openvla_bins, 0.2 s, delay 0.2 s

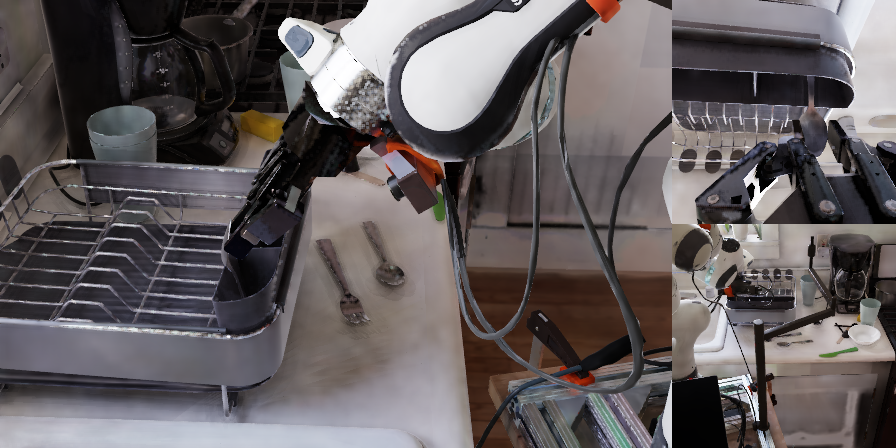R -90 11 846, -59 69 43, 1 53 -85, 29. Camera 669, 0 -84 -55

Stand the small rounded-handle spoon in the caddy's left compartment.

128 131 131 129 128 129 1
